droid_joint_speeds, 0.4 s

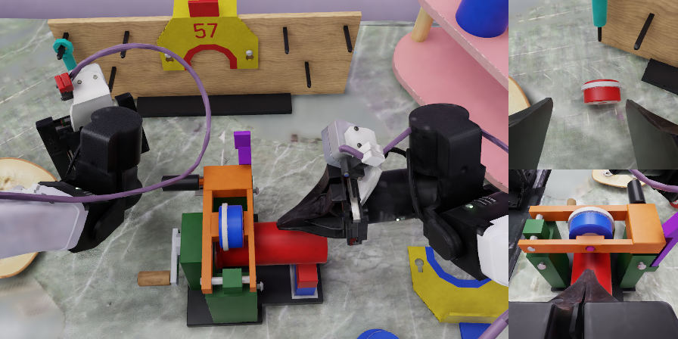R joints 21 85 41 16 -70 -26, 252 -44 167, -5 99 -16, 100 5 -1, 0. L joints -24 104 46 32 -50 -16, 435 247 89, 84 46 -29, 46 -88 -7, 79. Camera 5 -10 706, 51 1 -86, 1 -100 -1

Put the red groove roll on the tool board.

[0.00, 0.01, 0.00, 0.00, 0.00, 0.00, 1.00, 0.01, 0.14, 0.07, 0.04, -0.02, 0.00, 0.09]
